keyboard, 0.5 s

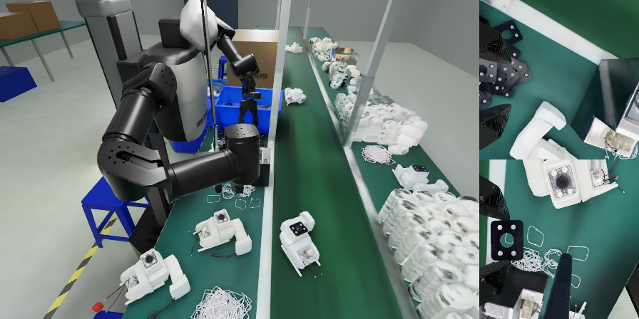R -8 608 624, -2 93 38, -15 -38 91, 53. L 50 687 1126, 1 93 -38, -95 -10 -29, 53. Camera 819, 0 62 78, 100 0 0

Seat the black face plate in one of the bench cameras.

R> a9 f11 s22 k7 q4 l2 x7 L> a1 f19 w20 i7 e2
